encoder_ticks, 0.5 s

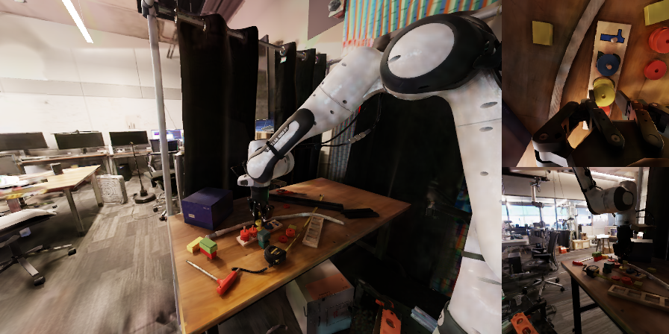R joints -2 16 3 -121 0 137 -87, 579 13 57, -1 0 -100, -100 5 1, 36. Camera 135 471 457, 71 -66 -24, -69 -72 -3
2025,2235,2084,673,2044,3610,1063,36

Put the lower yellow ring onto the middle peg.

2023,2232,2086,665,2043,3613,1063,0
